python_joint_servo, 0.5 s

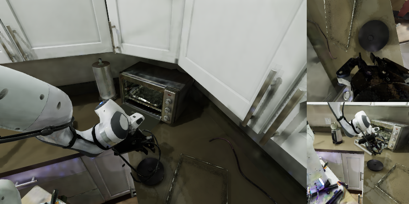R joints -22 -5 2 -149 -60 152 15, 452 -206 91, 17 -50 -85, -27 80 -53, 40. Camera 78 -391 726, 72 32 -61, 40 -91 0
arm.servo_j([-0.380, -0.089, 0.039, -2.592, -1.050, 2.660, 0.263])
arm.gripper.move(0.040)

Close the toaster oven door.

arm.servo_j([-0.211, -0.160, 0.320, -2.706, -1.696, 2.545, 0.845])
